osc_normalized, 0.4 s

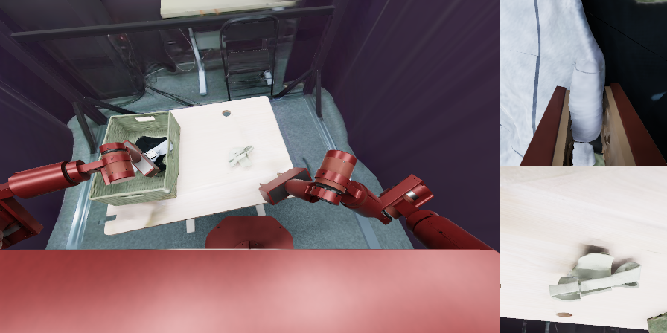R 301 -80 121, 44 27 -86, -53 85 0, 69. L 415 435 36, 31 21 -93, -63 -68 -37, 9. Base. Head 0 64. Camera 80 -2 701, 43 0 -90, 0 -100 0

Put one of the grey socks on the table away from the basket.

[0.000, 0.000, 0.000, 0.000, 0.000, 0.000, -0.86, -0.017, -0.004, 0.039, 0.001, 0.008, 0.000, 1.00, 0.000, 0.000, 0.000, 0.000, 0.000]
